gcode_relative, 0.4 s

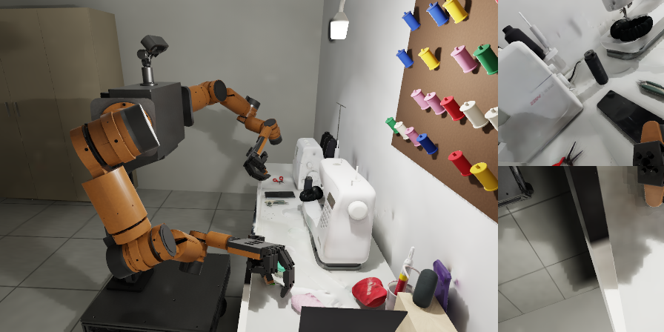R 454 -434 22, 16 -27 -95, -48 82 -31, 70, tips -99 -74 149, -117 -142 154, -94 -162 152, -38 -90 42, -19 -109 34. L 392 262 125, 67 3 -74, 5 -100 0, 44, tips -97 76 147, -100 121 152, -75 138 149, -37 91 42, -19 109 34. Camera 456 -1215 715, -10 93 -34, 99 10 0

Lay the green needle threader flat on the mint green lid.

T1 G91 G1 X-10.2 Y-17.2 Z-0.1 A0.0 B0.2 C-5.7 S70.1
T2 G91 G1 X0.0 Y0.0 Z0.0 A0.0 B0.0 C0.0 S43.4
